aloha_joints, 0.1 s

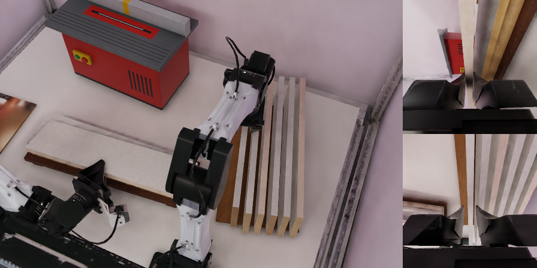R joints -6 96 83 -52 -6 -14, 372 -332 149, 42 7 -90, 18 -98 1, 26. L joints -92 106 40 37 -72 56, 159 -25 112, 94 -30 -14, -17 -6 -98, 15. Camera -309 -439 1073, 55 18 -82, 31 -95 0
[-1.605, 1.853, 0.704, 0.639, -1.255, 0.981, 0.19, -0.103, 1.682, 1.446, -0.909, -0.109, -0.245, 0.31]

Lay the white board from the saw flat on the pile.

[-1.610, 1.902, 0.652, 0.632, -1.315, 0.955, 0.00, -0.103, 1.682, 1.446, -0.909, -0.109, -0.245, 0.30]
